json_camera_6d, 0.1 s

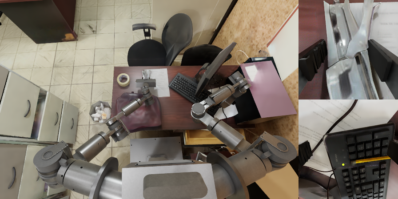R 589 22 1200, 1 32 95, -71 67 -22, 96. L -28 -189 1369, 0 -42 91, 100 -1 0, 52. Camera 1259, -1 -32 -95
{"right": {"position": [0.589, 0.022, 1.200], "rotation": [0.706, 0.669, -0.231, -0.708, 0.672, -0.217], "gripper": 0.096}, "left": {"position": [-0.028, -0.189, 1.369], "rotation": [-0.013, -0.906, -0.424, 1.000, -0.013, -0.002], "gripper": 0.052}}

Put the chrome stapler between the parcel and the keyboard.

{"right": {"position": [0.589, 0.022, 1.200], "rotation": [0.706, 0.669, -0.231, -0.708, 0.672, -0.217], "gripper": 0.096}, "left": {"position": [-0.028, -0.193, 1.356], "rotation": [-0.012, -0.905, -0.426, 1.000, -0.012, -0.003], "gripper": 0.011}}
